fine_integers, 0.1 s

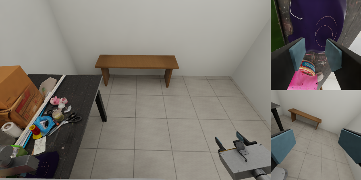R 329 -405 305, 94 1 -35, 13 -94 32, 82. L 238 546 98, 0 0 -100, 21 -98 0, 38. Base. Camera 74 0 859, 71 1 -70, 1 -100 0
32871,-40534,30534,23943,4278,16687,8200,23845,54588,9812,-31229,-3247,51,3761,0,0,0

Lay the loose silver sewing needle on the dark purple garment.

32879,-40523,30551,23930,4282,16720,8200,23918,54684,10364,-31229,-3247,51,4026,0,0,-1
